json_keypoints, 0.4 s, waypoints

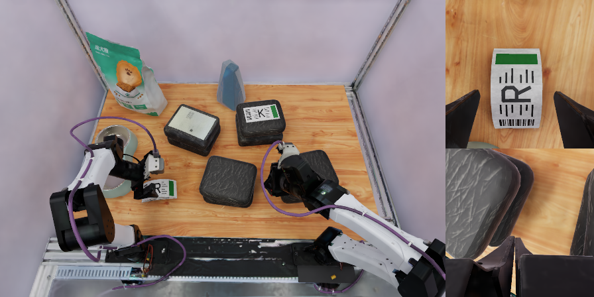R 199 -123 122, 59 43 -68, 27 -90 -34, 0. L 214 257 81, 8 -70 -71, -99 -13 1, 84. Camera -156 6 947, 51 2 -86, 2 -100 -1
{"right": {"points": [128.2, -174.7, 203.0, 196.7, -113.6, 125.1, 202.1, -131.6, 118.3]}, "left": {"points": [204.9, 340.9, 166.4, 162.7, 250.1, 82.1, 266.3, 263.3, 80.7]}}

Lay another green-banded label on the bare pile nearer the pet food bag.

{"left": {"points": [205.8, 341.5, 135.1, 163.9, 251.1, 50.2, 267.8, 264.3, 49.4]}}
